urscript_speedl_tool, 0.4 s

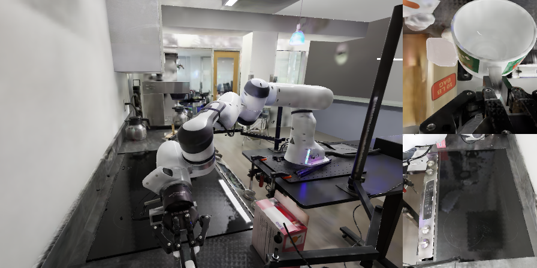R -25 348 282, 24 35 -91, 97 -2 25, 17. Camera 479, 0 29 96, 100 0 0

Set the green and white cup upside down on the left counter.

speedl(in_tool([0.095, 0.000, -0.089, -0.01, 0.12, 0.00]), a=5)
rq_move(255)
